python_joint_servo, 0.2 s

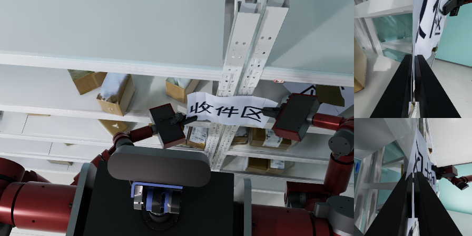R joints 131 -82 85 110 57 -102 -24, 406 -296 169, 39 72 -57, -88 47 -1, 2. L joints -82 -109 137 -95 -28 28 45, 408 -51 61, 46 -88 -12, -88 -47 2, 2. Camera -93 -42 1127, 42 4 -91, 10 -100 0
right.servo_j([2.278, -1.426, 1.488, 1.915, 0.988, -1.773, -0.414])
right.gripper.move(0.002)
left.servo_j([-1.423, -1.897, 2.384, -1.663, -0.491, 0.481, 0.789])
left.gripper.move(0.002)

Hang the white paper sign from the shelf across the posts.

right.servo_j([2.281, -1.425, 1.487, 1.908, 0.988, -1.767, -0.427])
right.gripper.move(0.000)
left.servo_j([-1.429, -1.899, 2.380, -1.657, -0.497, 0.483, 0.787])
left.gripper.move(0.000)
